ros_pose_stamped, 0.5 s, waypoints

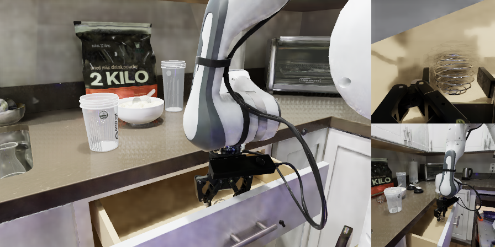R 384 -78 -141, 0 0 -100, 33 94 0, 66. Camera -47 286 268, 82 -49 -31, -51 -86 0
pose: {position: {x: 0.3837, y: -0.0784, z: -0.1411}, orientation: {x: 0.167, y: 0.986, z: -0.002, w: 0.003}}
gripper: {position: 0.0657}

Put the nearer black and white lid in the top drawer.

pose: {position: {x: 0.3934, y: -0.0817, z: 0.0679}, orientation: {x: 0.212, y: 0.977, z: -0.005, w: 0.012}}
gripper: {position: 0.0655}
